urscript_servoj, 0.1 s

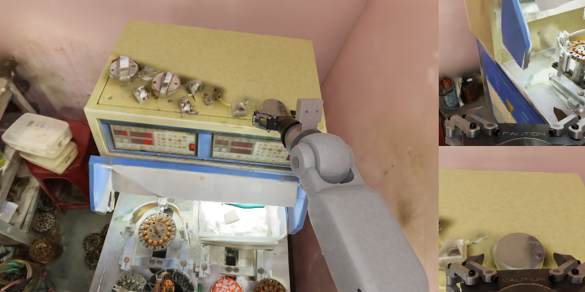R joints -102 -72 66 64 147 -28 5, 796 -104 433, 80 23 -55, 28 -96 0, 100. L joints 137 -50 -112 -121 -58 29 46, 300 460 188, 77 -29 -57, -36 -93 -3, 101. Camera 298 -23 979, 54 6 -84, 22 -97 7
servoj([-1.7719, -1.2627, 1.1577, 1.1144, 2.5726, -0.4884, 0.0957]) # right
rq_move(3) # right
servoj([2.3857, -0.8674, -1.9613, -2.1192, -1.0039, 0.5003, 0.8005]) # left
rq_move(0) # left

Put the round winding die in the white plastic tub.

servoj([-1.7730, -1.2623, 1.1572, 1.1174, 2.5698, -0.4775, 0.0966]) # right
rq_move(105) # right
